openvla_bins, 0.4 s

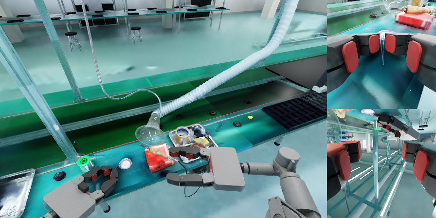R 34 246 691, -99 0 13, -10 63 -77, 106. L -263 322 815, 49 -24 84, 85 37 -39, 3. Base. Camera 789, -1 -77 -63

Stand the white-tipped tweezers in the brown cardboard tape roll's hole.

128 128 128 128 128 128 255 126 112 118 128 127 127 0 128 128 128
